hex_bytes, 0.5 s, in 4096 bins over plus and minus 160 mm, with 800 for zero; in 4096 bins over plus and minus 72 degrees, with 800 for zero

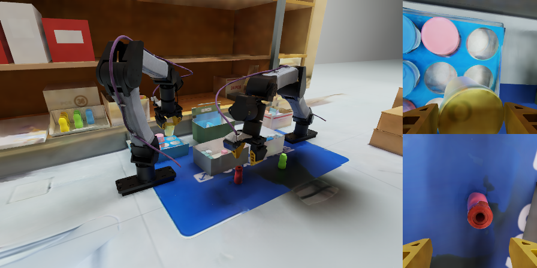R 147 353 613, -16 98 -13, -64 0 77, 58. L -142 322 857, -5 95 30, 80 -14 58, 48. Camera 449, 0 39 92, 100 0 0

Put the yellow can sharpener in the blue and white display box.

7F17F680280080080061D78C83F94A7FA7FD75D843
